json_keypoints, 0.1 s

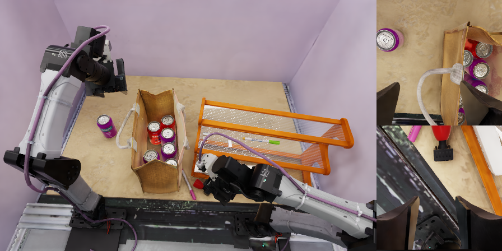R 90 -134 129, 26 39 -88, 82 -57 -1, 45. L 350 247 332, 58 1 -81, 15 -98 10, 75. Camera -127 -15 860, 55 0 -83, 4 -100 2
{"right": {"points": [58.5, -179.9, 235.0, 63.8, -115.1, 129.2, 116.7, -152.1, 128.8]}, "left": {"points": [280.6, 246.1, 430.1, 357.3, 200.2, 336.9, 343.0, 293.9, 327.7]}}

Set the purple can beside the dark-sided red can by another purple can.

{"right": {"points": [68.0, -174.0, 212.9, 76.0, -99.0, 114.0, 132.3, -131.0, 115.5]}, "left": {"points": [254.7, 164.7, 421.1, 335.0, 123.9, 328.8, 311.5, 214.2, 316.5]}}
